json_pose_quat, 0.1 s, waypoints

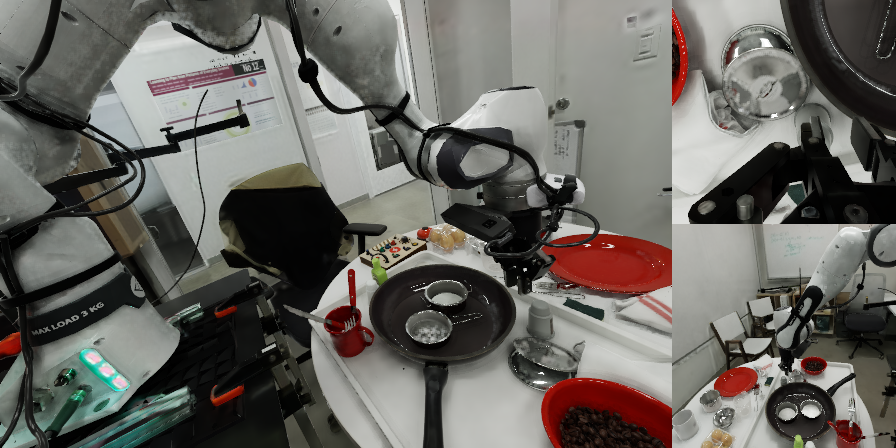R 641 -166 133, -1 -2 -100, 24 97 -2, 28. Camera 228 -453 506, 31 88 -35, 87 -41 -26
{"arm": {"position": [0.641, -0.166, 0.133], "rotation": [0.005, -0.121, -0.993, 0.010], "gripper": 0.028}}

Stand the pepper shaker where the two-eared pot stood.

{"arm": {"position": [0.673, -0.182, 0.118], "rotation": [-0.001, -0.150, -0.989, 0.002]}}
